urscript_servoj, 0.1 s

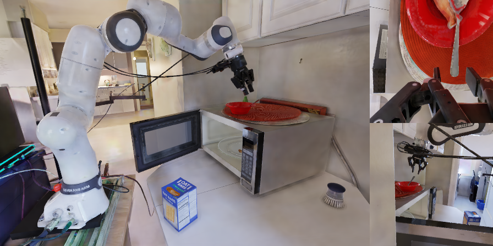R joints 6 21 18 -81 -26 115 96, 713 191 439, 35 -17 -92, 86 45 24, 40. Camera 287 -615 537, 14 95 -27, 99 -15 -4
servoj([0.1019, 0.3621, 0.3114, -1.4201, -0.4609, 2.0065, 1.6835])
rq_move(140)

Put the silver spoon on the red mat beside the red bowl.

servoj([0.1115, 0.4603, 0.3112, -1.2769, -0.4302, 1.9279, 1.6705])
rq_move(141)
